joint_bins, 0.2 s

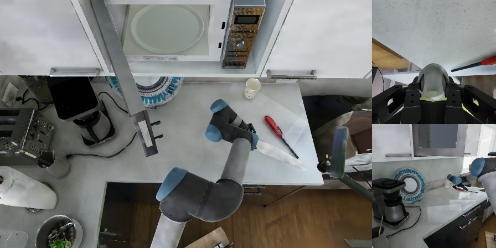R joints -203 -45 74 -112 -143 -86, 639 -346 113, -39 -70 -60, 90 -43 -7, 30. Camera 176 0 1220, 46 0 -89, 1 -100 0

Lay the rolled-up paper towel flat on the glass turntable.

124 107 133 133 149 100 0
